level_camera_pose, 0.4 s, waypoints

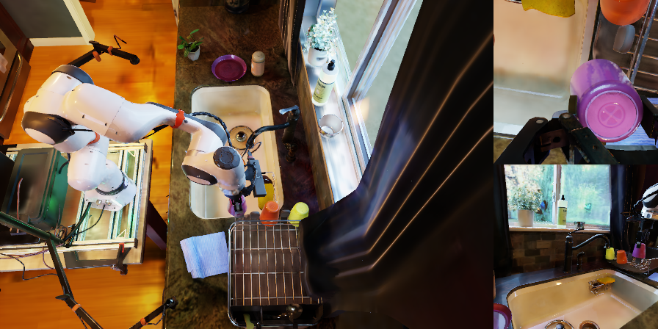R -18 1079 404, 7 100 1, 21 0 -98, 60. Camera 1284, 1 89 46, 100 -2 0
R496770351507600501521500402060

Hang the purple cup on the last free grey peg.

R497780350507600501521499402021
